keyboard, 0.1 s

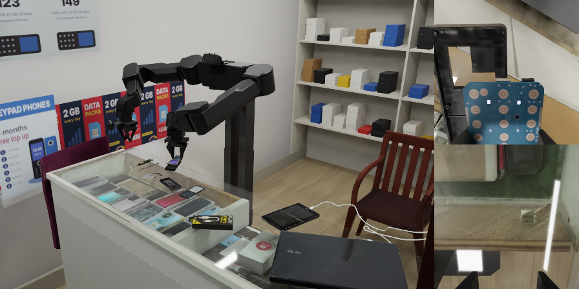R -439 671 1924, 0 100 0, -76 0 65, 35. L -186 723 1811, 0 100 0, 98 0 -20, 38. Base. Camera 772, 0 34 94, 100 0 0

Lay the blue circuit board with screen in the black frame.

L> a6 f3 w4 x38
